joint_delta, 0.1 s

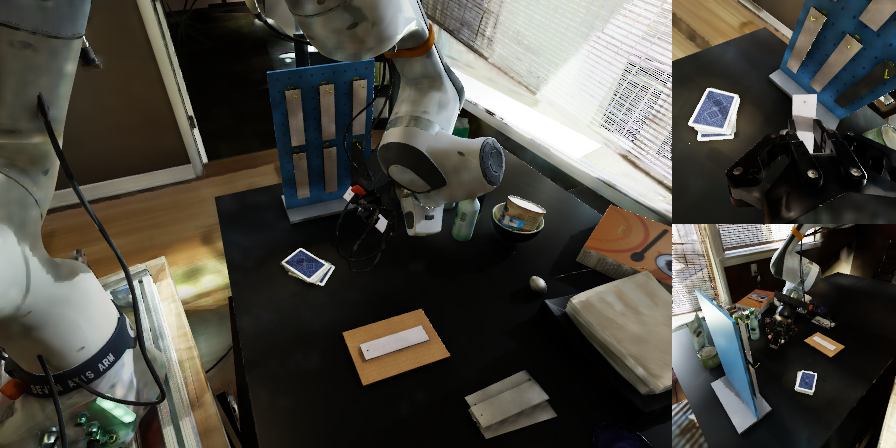R joints -11 33 8 -116 53 122 13, 534 134 127, -12 75 -65, 85 41 32, 30. Camera 160 -400 626, 37 66 -65, 86 -51 -2

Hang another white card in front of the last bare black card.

R470565520559574441552470
